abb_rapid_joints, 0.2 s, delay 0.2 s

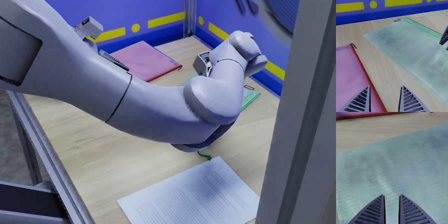R joints 4 -27 -71 -83 11 -35 59, 496 82 36, -5 52 -85, 100 10 0, 23. L joints 101 15 -29 -145 -14 47 -27, 372 313 77, 74 -20 -64, -26 -96 0, 48. Camera -5 -750 788, 35 71 -61, 90 -44 0
T_ROB_R: MoveAbsJ [3.6,-26.8,-70.5,-82.8,11.0,-35.3,58.9], vmax, fine, tool0;
T_ROB_R: g_MoveTo 23.2;
T_ROB_L: MoveAbsJ [100.8,14.6,-28.8,-145.5,-14.1,46.6,-26.7], vmax, fine, tool0;
T_ROB_L: g_MoveTo 47.9;

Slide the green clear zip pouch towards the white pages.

T_ROB_R: MoveAbsJ [3.8,-26.6,-70.8,-82.8,11.0,-35.3,58.8], vmax, fine, tool0;
T_ROB_R: g_MoveTo 24.3;
T_ROB_L: g_MoveTo 47.6;
